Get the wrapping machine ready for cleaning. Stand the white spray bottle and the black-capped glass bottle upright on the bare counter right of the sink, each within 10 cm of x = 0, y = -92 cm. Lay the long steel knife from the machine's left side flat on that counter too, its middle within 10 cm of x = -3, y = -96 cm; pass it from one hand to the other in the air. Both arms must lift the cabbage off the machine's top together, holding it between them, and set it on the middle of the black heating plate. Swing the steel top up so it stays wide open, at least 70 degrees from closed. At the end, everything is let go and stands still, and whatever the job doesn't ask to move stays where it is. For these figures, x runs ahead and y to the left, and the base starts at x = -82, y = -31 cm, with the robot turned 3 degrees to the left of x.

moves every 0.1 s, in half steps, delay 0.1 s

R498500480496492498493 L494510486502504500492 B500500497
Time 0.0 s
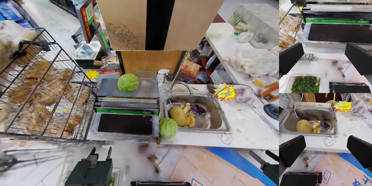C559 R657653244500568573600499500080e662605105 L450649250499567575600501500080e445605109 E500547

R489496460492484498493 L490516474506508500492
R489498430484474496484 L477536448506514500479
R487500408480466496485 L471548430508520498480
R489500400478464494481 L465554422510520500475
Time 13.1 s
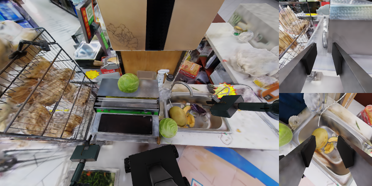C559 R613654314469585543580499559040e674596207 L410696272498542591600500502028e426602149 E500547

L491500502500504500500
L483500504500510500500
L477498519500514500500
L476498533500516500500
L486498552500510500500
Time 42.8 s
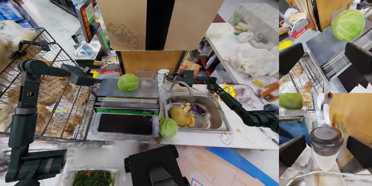C559 R572666384411531534536500593079e636618278 L432618348538579548579500438080e405600237 E500547

R477504509e482482514
R488502506500502500460
R496500501500502500460
R498502498500500500460e497492503
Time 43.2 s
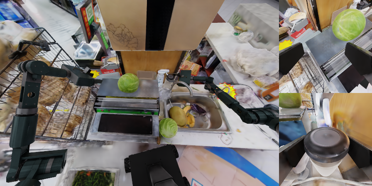C559 R568667386412531535536500593068e633616280 L432619348538579548579500438080e405600237 E500547

R500502500500500500460e496486507
R500498500500500500460
hold
hold
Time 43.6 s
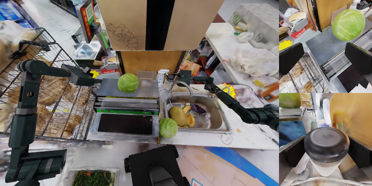C559 R568667386412531535537500593068e633615280 L432618348538579548579500438080e405600237 E500547

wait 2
R509496498
R519494498
R525490497
R530486496
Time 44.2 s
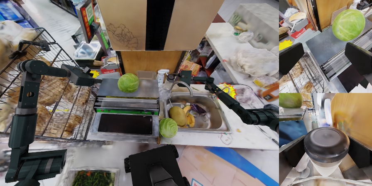C559 R570667385411531534536500593068e634617279 L432618348538579548579500438080e405600237 E500547

R532476495
R536468494
R545464473500496500490
R553462457500494500490
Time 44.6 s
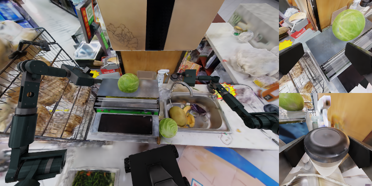C559 R577662383411531533535500594068e640622274 L432618348538579548579500438080e405600237 E500547

R562462436500492500490
R565466420500490500490
R570470418
R571476416500504498490
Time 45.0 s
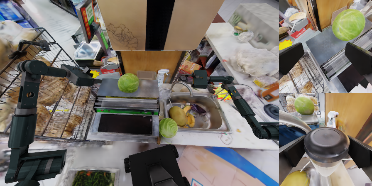C559 R589653369409531528530501595068e653630263 L432618347538579548579500438080e405600236 E500547

R574484416500514498490
R576490417500520500490e548546380
R578494417498524500490e535540373
R578496417500526500490
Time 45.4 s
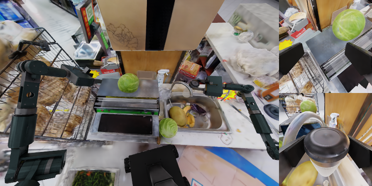C559 R605649352413531538540500591068e665639240 L432618347538579548579500438080e405600236 E500547

R579496415500526500490
R579496415498528500490
R578498417500522498490
R578498417500518500490
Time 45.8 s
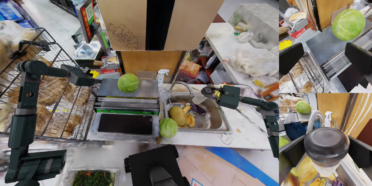C559 R622648335422532554557500582068e670644213 L432618347538579548579500438080e405600236 E500547

R582502420498512500490
R582506420
R588508430
R594512437
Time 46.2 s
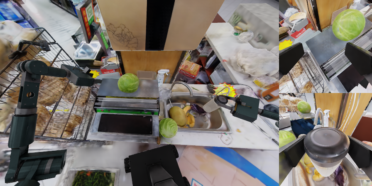C559 R639649317426532559562501578068e672642194 L432618347538579548579500438080e405600236 E500547

R598514446
R603516452500500500490
R605516452
R605516454500498500490
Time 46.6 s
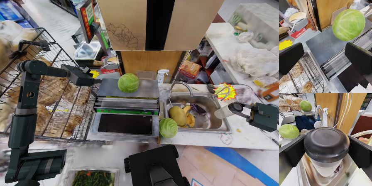C559 R660652306425531559562501578068e676638187 L432618347538579548579500438080e405600236 E500547

R603516454
R603514454
R601514451500498500490
R603516452e558456499
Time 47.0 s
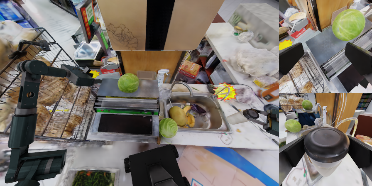C559 R681655295424531558561501579068e684633187 L432618347538579548579500438080e405600236 E500547

R605514454498498500490e563450504
R601516451
R602514456500498500490
R603514454
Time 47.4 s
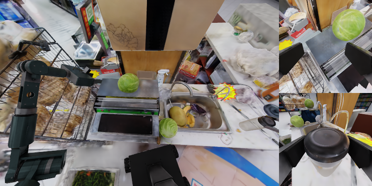C559 R702659284423531556559501581068e695625189 L432618347538579548579500438080e405600236 E500547

R566516472500496500490e544462533
R531520489e530472529
R513524495
R502522498
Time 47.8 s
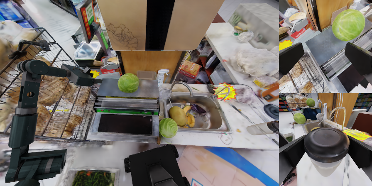C559 R714663278422531554557501582068e702620195 L432618348538579548579500438080e405600237 E500547

R500518502
R500514502
R500510502
R502510500
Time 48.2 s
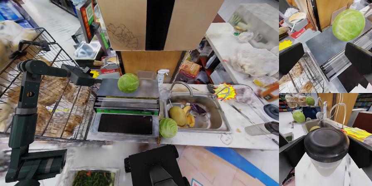C559 R715667278422531555558501582068e702620197 L432618348538579548579500438080e405600237 E500547

R502506500500498500514
R500500502500498500512
R500500502500500500507
hold
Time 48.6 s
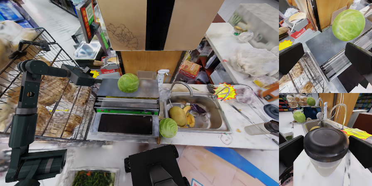C559 R714667278421530554556500583081e702620198 L432618348538579548579500438080e405600237 E500547

hold
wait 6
R500486500
R500474500
R495460503
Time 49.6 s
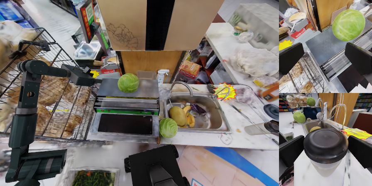C559 R714666279421530554557500582080e702620198 L432618348538579548579500438080e405600237 E500547

R490452506
R468456522502502502500
R446464539505504505500
R426474555506504508500
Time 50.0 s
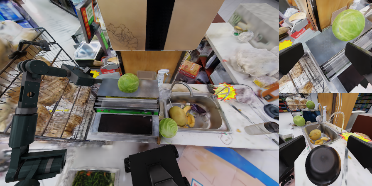C559 R710656283422529555558500582080e701620193 L432618348538579548579500438080e405600237 E500547

R411478566508504510500e469524483
R407478569508504510500e468526489
R405482567506504510500
R407480569508504508500
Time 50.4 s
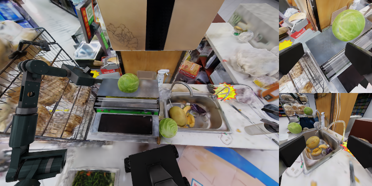C559 R692652297423521560561500579080e694626190 L433618348538579548578500438080e405600237 E500547

R407478569506504508500
R407478569503502505500
R405478569
R405476569498496498490
